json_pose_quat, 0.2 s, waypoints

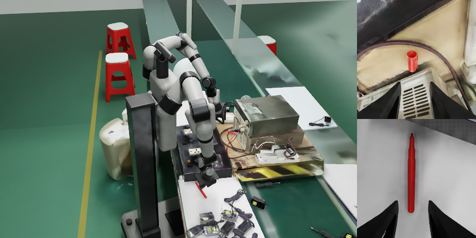R 115 -329 56, -1 21 -98, 100 4 0, 36. L 400 1 169, 39 -18 -90, 68 72 15, 33. Base. Camera -471 -1369 1277, 32 76 -56, 92 -39 0
{"right": {"position": [0.115, -0.329, 0.056], "rotation": [0.075, -0.689, -0.717, -0.073], "gripper": 0.036}, "left": {"position": [0.400, 0.001, 0.169], "rotation": [0.218, 0.373, 0.902, -0.010], "gripper": 0.033}, "base": [0.000, 0.000, 0.000]}

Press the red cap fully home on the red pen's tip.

{"right": {"gripper": 0.035}, "left": {"position": [0.404, 0.000, 0.156], "rotation": [0.215, 0.374, 0.902, -0.008], "gripper": 0.034}}
